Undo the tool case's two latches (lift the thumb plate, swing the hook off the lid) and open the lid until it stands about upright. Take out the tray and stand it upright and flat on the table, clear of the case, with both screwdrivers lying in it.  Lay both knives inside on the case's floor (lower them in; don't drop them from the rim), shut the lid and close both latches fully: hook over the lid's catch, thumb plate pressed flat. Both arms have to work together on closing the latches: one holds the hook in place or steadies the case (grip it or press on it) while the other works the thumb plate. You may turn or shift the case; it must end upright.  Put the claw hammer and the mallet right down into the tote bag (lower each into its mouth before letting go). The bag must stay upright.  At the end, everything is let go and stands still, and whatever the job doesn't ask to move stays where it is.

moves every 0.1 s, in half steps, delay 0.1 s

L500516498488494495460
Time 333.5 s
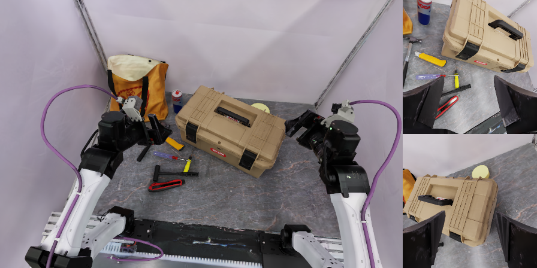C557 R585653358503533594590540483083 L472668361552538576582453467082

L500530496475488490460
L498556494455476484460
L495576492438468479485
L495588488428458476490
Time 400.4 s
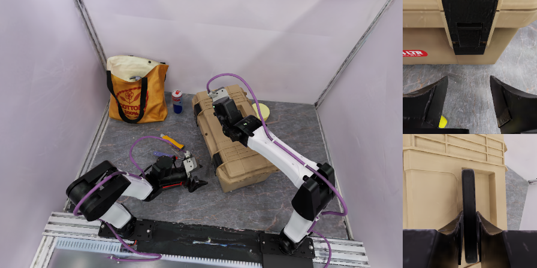C557 R536684386506557582587457524018 L512722342593524527528499404068

R500498500500500500490 L516498505500498500494
L529496508
L535494511
L527496512
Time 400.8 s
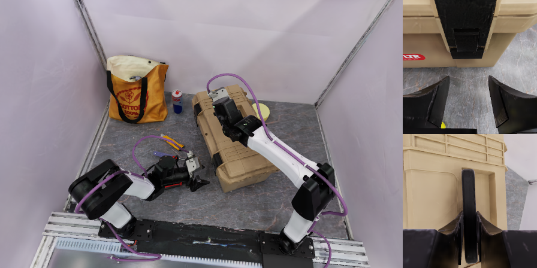C557 R536684386506557582587457524018 L516721342594523526527499404062

L523498512500494502500
L519500513500494502500
L519500511500494502500
L517504511498494502500
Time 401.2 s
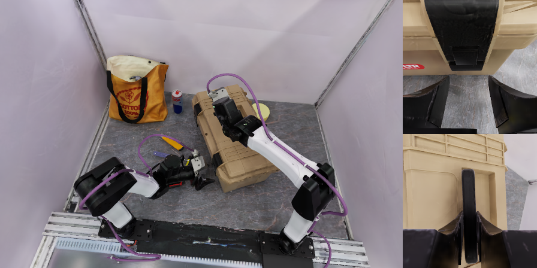C557 R536684386506557582587457524018 L520720343594523527527500404062

L509508507496494502500
L509506507496496502500
L511504507
L515504507
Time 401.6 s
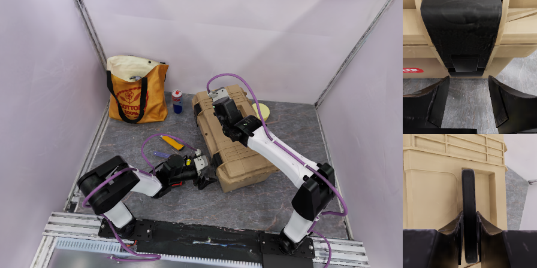C557 R536684386506557582587457524018 L522720344593523528529500404062

L510506505
L502510502
L498510502
L496510500
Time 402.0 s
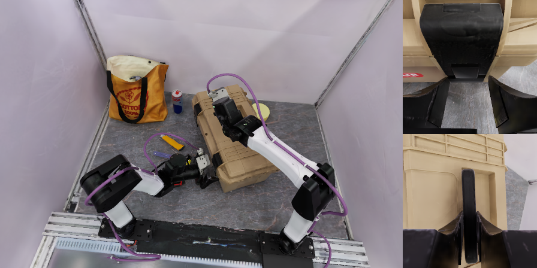C557 R536684386506557582587457524018 L524720344593523528529500404062

L496508500
L496510500
L498508500
L498506500
L498504500
hold
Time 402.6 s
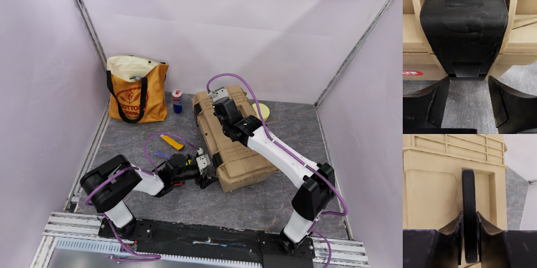C557 R536684386506557582587457524018 L523720344593524528529499404062

hold
hold
hold
L500498500502498500495
L500500500502498500495
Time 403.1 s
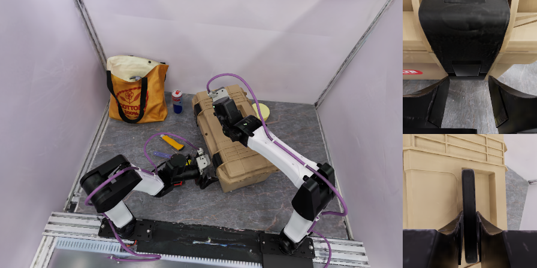C557 R536684386506557582587457524018 L523721344593524528530499404061

L502498500502498500492
L502498500500500498492
L500498500500500498492
L500498500500502498492
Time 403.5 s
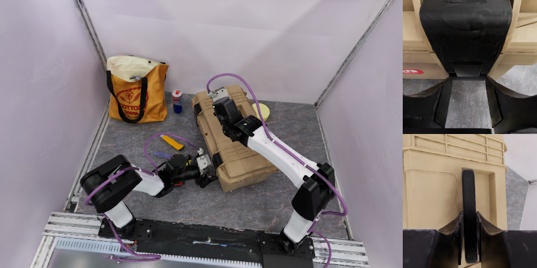C557 R536684386506557582587457524018 L523721345592525531532500405050

L502498498500502498492
L502498498500502498495
L502498498500502498495
L502498498500502498506
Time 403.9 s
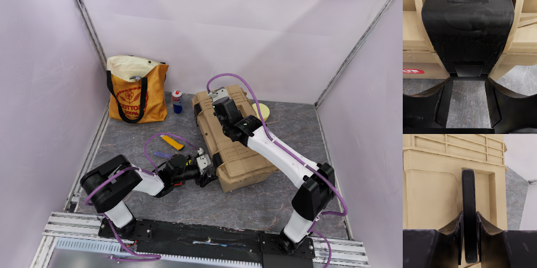C557 R536684386506557582587457524018 L523721345592525531532500405050

hold
hold
hold
hold
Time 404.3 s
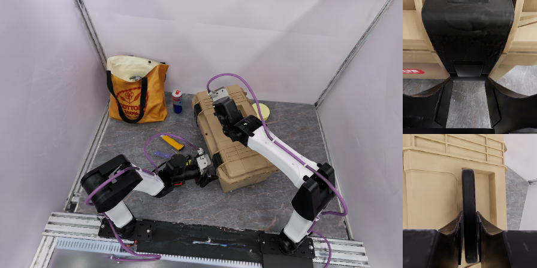C557 R536684386506557582587457524018 L523721345592524530531500405050

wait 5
R500504500 L494494494
R500508500 L485488493500502502500
R500508500 L475482490498502504500
R500508500 L467478483497502508500
R502508500 L460470479495502512500
R502508500 L458464479495504516500
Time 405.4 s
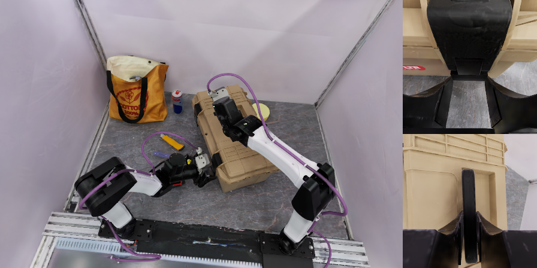C557 R536684386506557582587457523018 L520720344591528530532499405050

R502506500 L462456481496504520500
R502506500 L467450483494504527500
R502506500 L477448486492504529500
R502508500 L483450487492504529500
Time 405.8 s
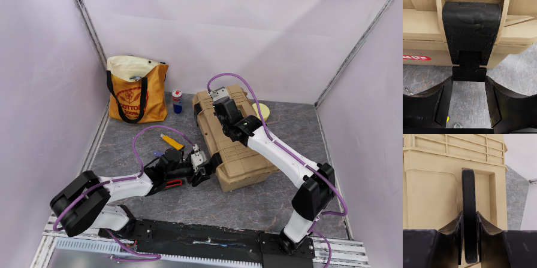C557 R536684386506557582587457523018 L514714343587539529532498405050

R502508500 L489454489496504524500
R502506498 L493456491498504520500
R502506498 L497458490499504516500
R502506498 L499456490501504514500
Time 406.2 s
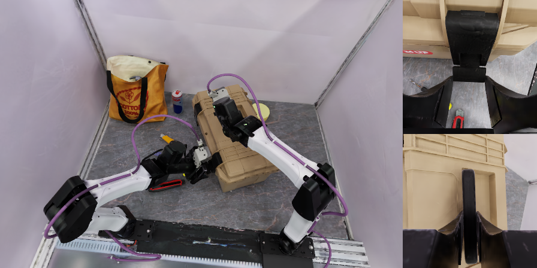C557 R536684386506557582587457523018 L513711342582550527532497405050

R502506498 L501454490501504512500
R502506498 L503454492501504512500
R502506498 L505454492501504512500
R502506498 L507460491503506510500
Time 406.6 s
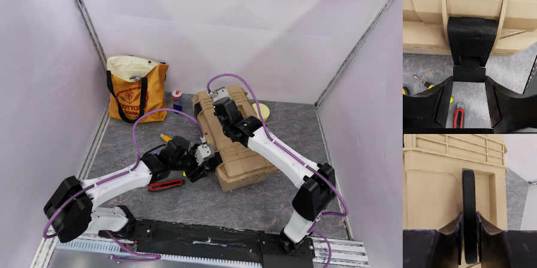C557 R536684386506556582587457523018 L512707342578557526533497406050

R502506498 L507470491502506506500
R502506498 L507476491504506502500
R502506498 L508478493504506500500
R502506498 L508478493504506500500
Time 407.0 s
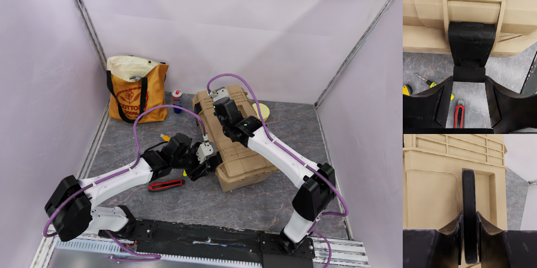C557 R536684386506556582587457523018 L512706342576559525533498406050

R502506498 L507478491504506500500
R502506498 L508478493504506500500
R502506498 L508482493504504498500
R502506498 L506486494504504498500
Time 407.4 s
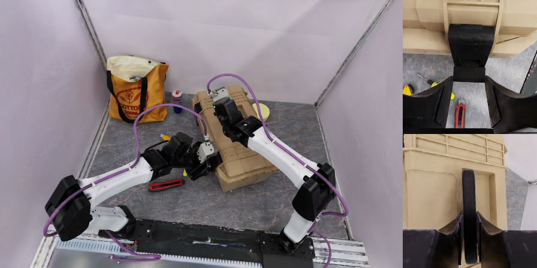C557 R536684386506556582587457523018 L512705343576560525532499405050

R500506498 L506490494
R500506498 L504492494
R500506498 L504492494
R500504498 L504494494
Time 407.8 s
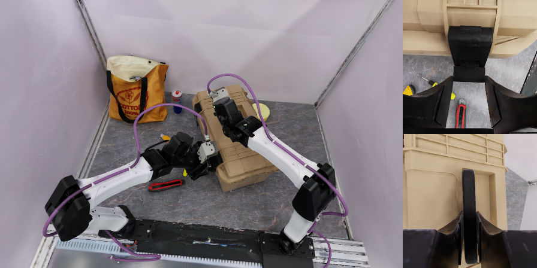C557 R536684386506556582587457523018 L512704343576560526532500405050

R500504498 L504496494
R500506498 L502498494
R500504498 L502500494
R500504498 L502500494
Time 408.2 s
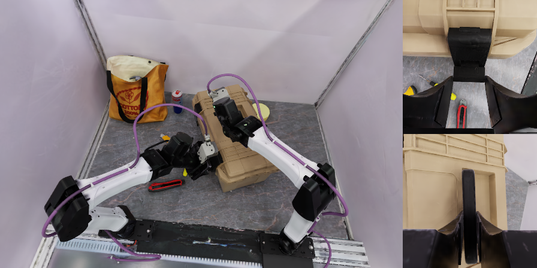C557 R536684386506556582587457523018 L513704343576559526531501405050

R500504498 L500502494
R500504498 L500502494
R500504498 L500502494
R500504498 L500504494
R500504498 L500504494
R500504498 L500506494
R500504498 L498510494499500486500
R500504498 L498514494502500474500
R500504498 L497518492505500465500
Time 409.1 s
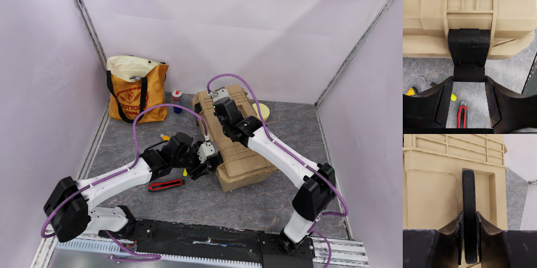C557 R536684386506557582587457523018 L513703342579554528531503405050

L496520494505502463500
L498522494503502464500
L498522494503502464500
L500522496505504461500
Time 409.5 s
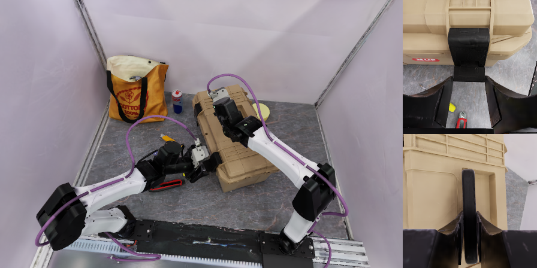C557 R536684386506557582587457523018 L513705342588537531532503405050

L500524496507504459500
L500520496504504470500
L502516496499504482500
L502512496495504492500
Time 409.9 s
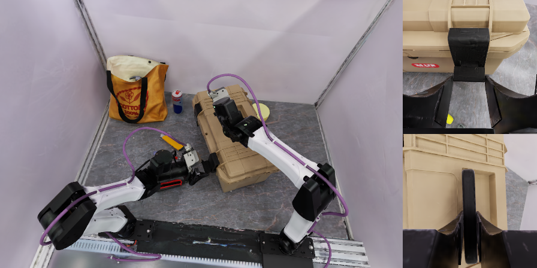C557 R536684386506557582587457523018 L513706342592522532533503405050

L502512496496504494500
L502512496496504494500
L502512496496504494500
L500510496494504496500
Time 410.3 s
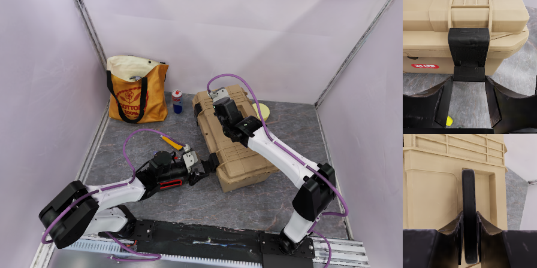C557 R536684386506557582587456523018 L513707342593520532532502405050

L500510496
L498510498
L498510498
L498508498
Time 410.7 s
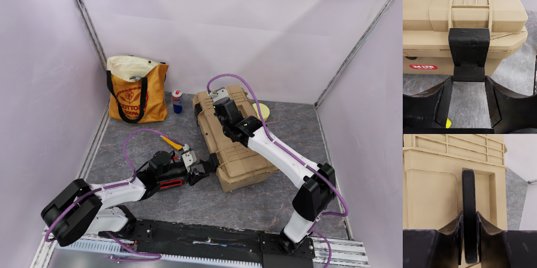C557 R536684386506557582587456523018 L513707342593519530531500405050

L498508498
L498508498
L498508498
L498508498
L498508498
L500508498
L500508498
L500508498498500504518
L500508498498500504518
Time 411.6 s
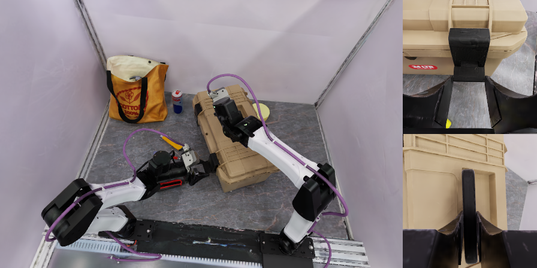C557 R536684386506557582587456523018 L513707342594519530530499405054

L486512497500498504514
L468514507504492504500
L444524504504492504500
L424536502502492506500
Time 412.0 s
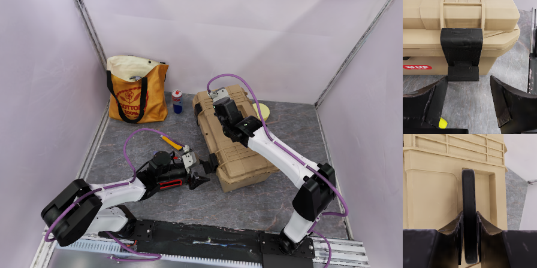C557 R536684386506557582587456523018 L512708339595519526527498404069

L411544517501492508500
L405542540505488508500
L403534590509484509500
L405534616511484509500
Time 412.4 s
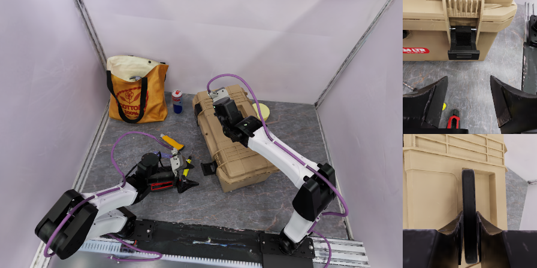C557 R536684386506557582587456523018 L500713339595520523525493403068

L414530651513488511500
L422518679517490509500
L429506698521492508500
L432500704525494508500
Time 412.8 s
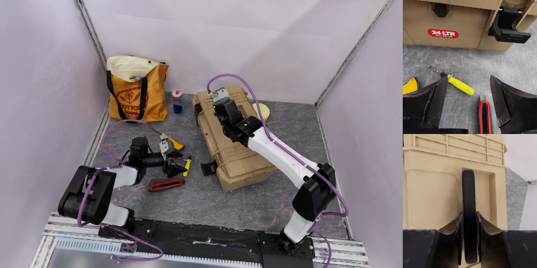C557 R536684386506557582587456523018 L489718361595521524527489404068

L447506689521492510500
L458514674515490511500
L483520642511488511500
L500520624509486511500
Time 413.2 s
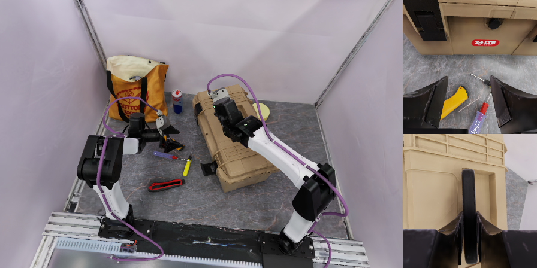C557 R536684386506557582587456523018 L486717387596518522523493403068

L518520599507484513500
L533516584507482513500
L530514572507480513500
L520514571507474513500
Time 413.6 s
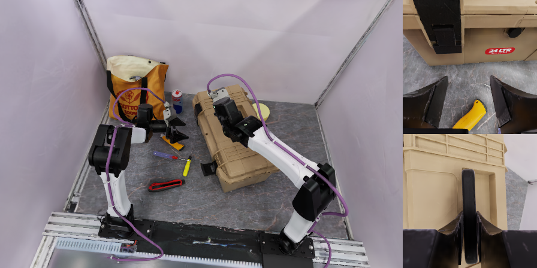C557 R536684386506557582587456523018 L495718394597518517518494402068

L495512569507470513500
L481510566509470513500
L471506562511470513500
L469506563513472513500
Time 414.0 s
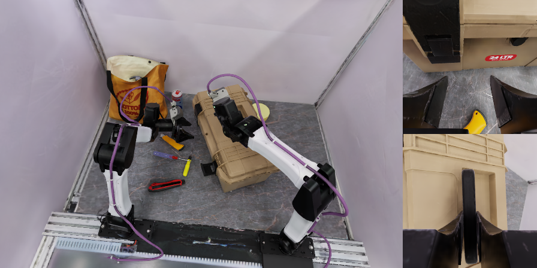C557 R536684386506557582587456523018 L498719395597519516518492402068

L471508560513472513500
L471508559513472511500
L470510555511474511500
L475510544509478509500
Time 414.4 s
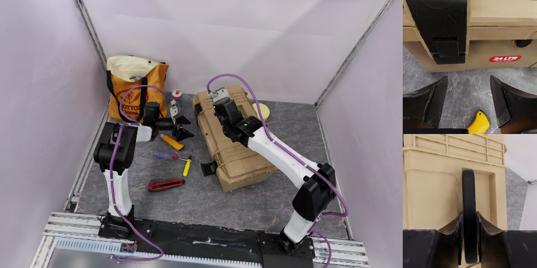C557 R536684386506557582587456523018 L498719397596520520521494402068

L479508536507482509500
L482506526507486508500
L489504517504490506500
L494504506502494504500
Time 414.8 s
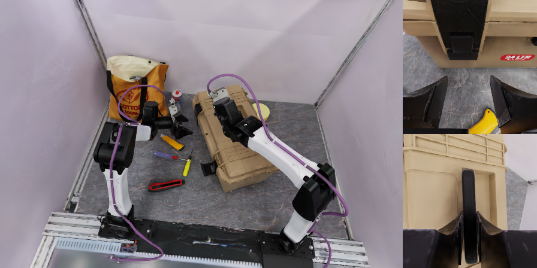C557 R536684386506557582587456523018 L495720401594522527528497404068

hold
hold
L502498496
L504498494
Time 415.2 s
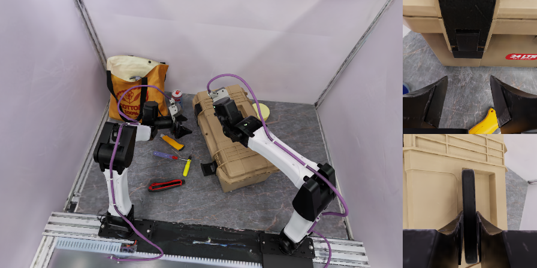C557 R536684386506557582587456523018 L495720403592524530531499405068

L502498494
L502498494
L502498494
L502498494
L502498494
L502498494
L510500497498502498494
L516500501498502498494
L529498506500502498495
L537498511
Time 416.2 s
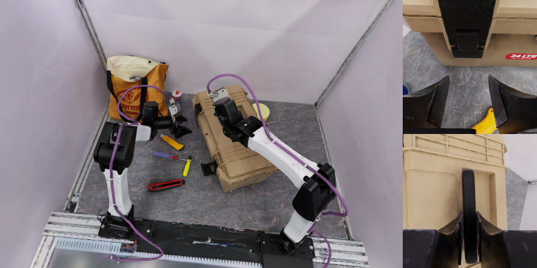C557 R536684386506557582587456523018 L495720402593524530531499405062

L537500513
L534502519
L526506522
L524506522
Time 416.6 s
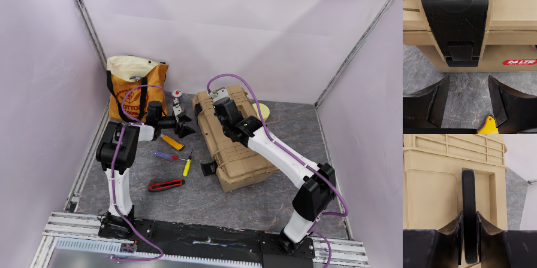C557 R536684386506557582587456523018 L500720402593523528529499404062

L526506520
L522504518
L522504518
L522504520
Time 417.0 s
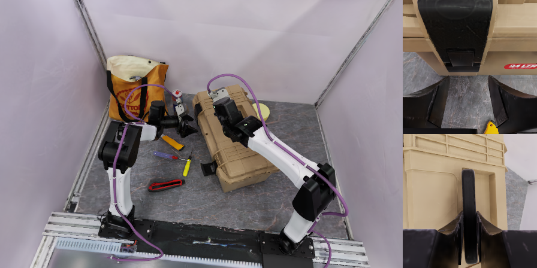C557 R536684386506557582587456523018 L502720403593523528529499404062

L522504520
L520504519
L515504515
L513502513
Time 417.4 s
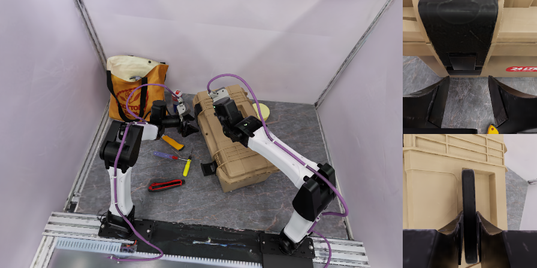C557 R536684386506557582587456523018 L503720404593523529530499404062

L513502513
L513502513
L513502513
L511502511
L506502506
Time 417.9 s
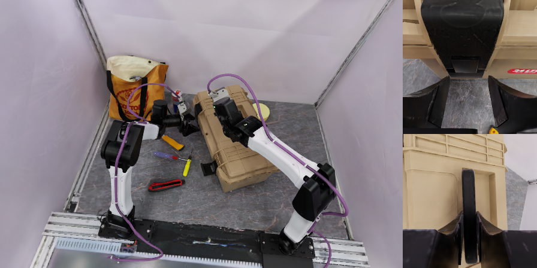C557 R536684386507557582587457523018 L505720405593523529530499404062

L498502504
L496500504
L496500502
L496500502
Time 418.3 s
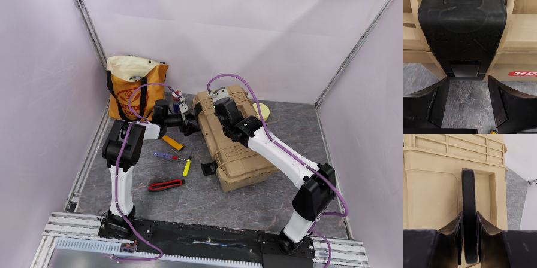C557 R536684386507557582587457523018 L505720406593523529530499405062

L496502500
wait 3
L500502500500498500495
L500502498500500500495
L500502498500500500492
L498504498498500500492
L500504498498500500492
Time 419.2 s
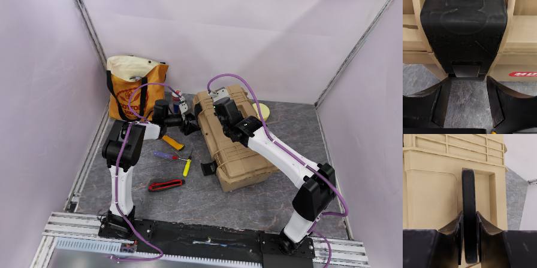C557 R536684386507557582587457523018 L505720406593523530531500405052

L500506494498502500492
L501506492496502500492
L501506492496502500495
L501504492496502500495
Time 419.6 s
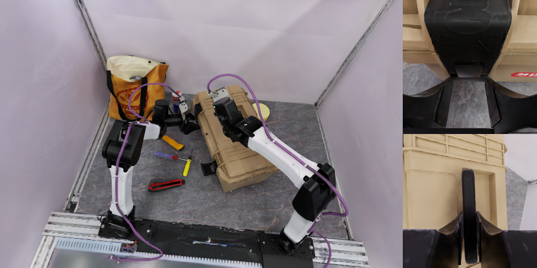C557 R536684386507557582587457523018 L505720407592523531532500405050

L499506492496502500506
L499504492
L499504492
L499504492
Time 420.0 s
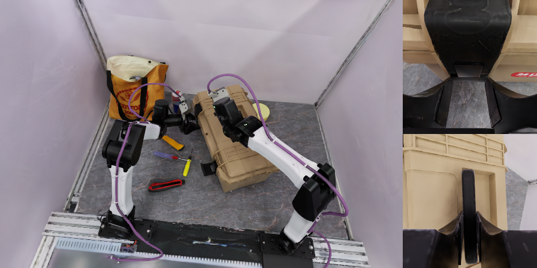C557 R536684386507557582587457523018 L505720407592523531532500405050

L500504494
L499504492
L501504492
L501504492
L501504492
L500504494
R500504500 L492498495
R500508500 L484494495
R500508500 L477486490496502504500
R500508500 L467480487495502508500
R500506500 L457470483493502515500
R500506500 L454462482491502517500
R500508500 L459452483492502523500
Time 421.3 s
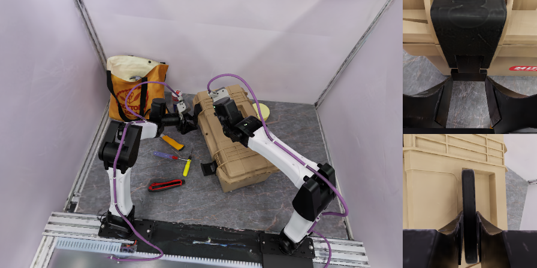C557 R536684386507557582587457523018 L500719405591529530531500405050

R500506500 L463446485490500527500
R500506500 L471442488490500529500
R500506500 L477440488490500529500
R500506500 L483444491494500525500
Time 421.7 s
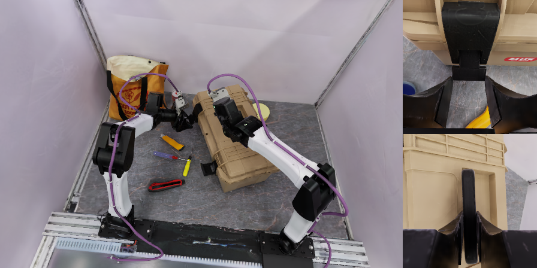C557 R536684386507557582587457523018 L495714404587542526530497405050

R500508500 L489444493496498522500
R500508500 L492446497500498520500
R500506500 L494444500501498518500
R500506500 L498444500503498516500
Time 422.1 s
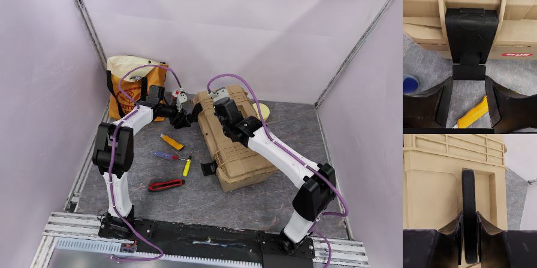C557 R536684386506557582587457523018 L494711403583551524530495405050

R500506500 L500446502503498516500
R500506500 L504448504503498516500
R500506500 L506452504505498512500
R500506500 L506460504505500508500
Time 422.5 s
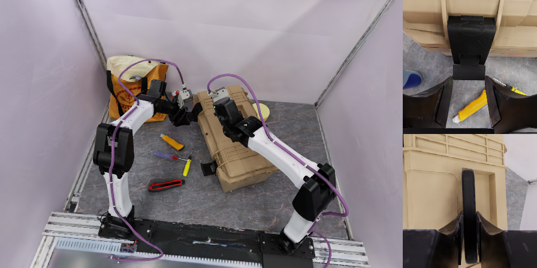C557 R536684386506557582587457523018 L493707403579557523531496405050

R500506500 L506472504504500504500
R500508500 L506472504506500504500
R500506500 L506474504506500502500
R500508500 L506474504506500502500
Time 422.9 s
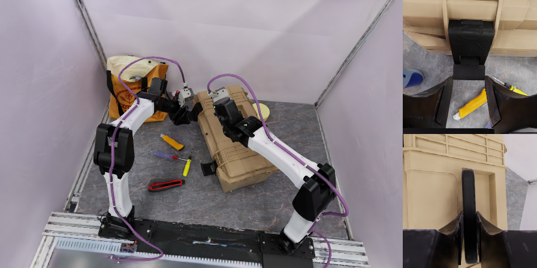C557 R536684386506557582587457523018 L493706403578558523531496405050

R500506500 L506476504
R500506500 L506478504
R500506500 L504482504
R500508500 L504482504
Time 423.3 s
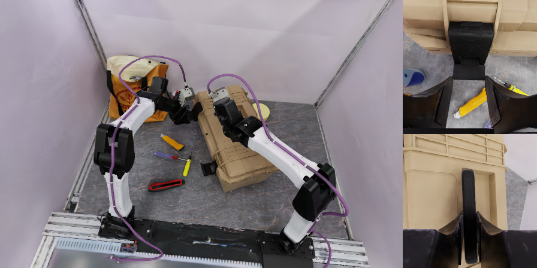C557 R536684386506557582587457523018 L493705403577559524532497405050

R500506500 L504484504
R500506500 L504484504
R500506500 L504486502
R500506500 L504486502
R500506500 L504488502
R500506500 L504488502
R500508500 L504488502
R500508500 L504488502
R500506500 L504488502
R500506500 L502490502
R500508500 L502492502
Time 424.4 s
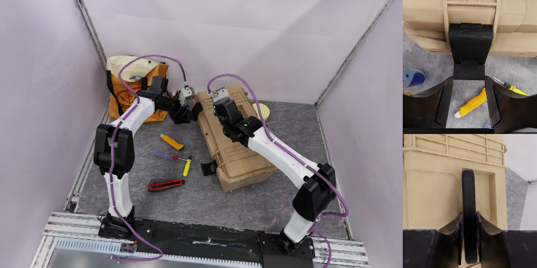C557 R536684386506557582587457523018 L494704403577559524531498405050

R500506500
R500506500
R500506500
R500506500
R500506500
R500506500 L498506500503500488500
R500506500 L498512500506500477500
R500508500 L498516500509500467500
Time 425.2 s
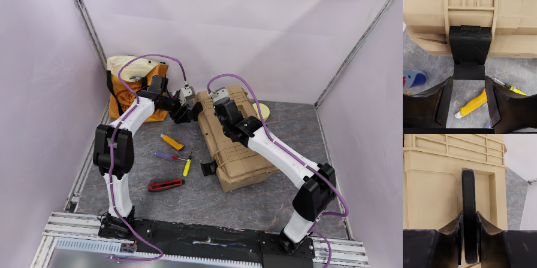C557 R536684386506557582587457523018 L494703403578557525531499405050

R500506500 L496520500511502463500
R500508500 L496522500509502461500
R500508500 L498522500509502461500
R500506500 L500524500509502463500
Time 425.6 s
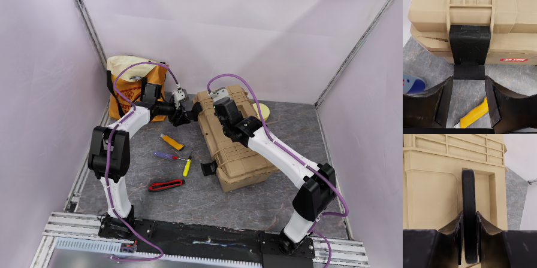C557 R536684386506557582587457523018 L494705403587540529532500405050

R500506500 L500524500509502463500
R500506500 L502526500509502465500
R500506500 L502528502509502463500
R500508500 L504534502507502467500
